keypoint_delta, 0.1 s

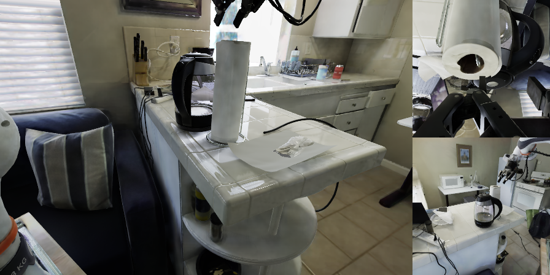R 51 -47 563, -32 79 52, -87 -2 -50, 53. Camera 279, 1 42 91, 100 -2 0

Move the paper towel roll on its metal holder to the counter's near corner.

R520497506488494506488498489
